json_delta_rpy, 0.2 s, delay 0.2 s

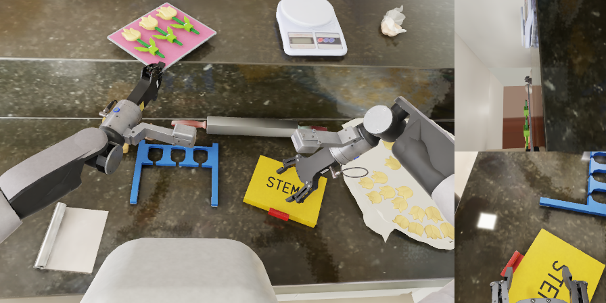R 414 -226 93, -9 61 -79, 99 14 -1, 69. L 636 67 243, 91 -42 0, 0 0 -100, 3. Camera -7 11 846, 56 -11 -82, -6 -99 9

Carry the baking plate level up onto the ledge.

{"right": {"grip": 1.00}, "left": {"position": {"x": 5.6, "y": -0.3, "z": -3.2}, "grip": 0.00}}
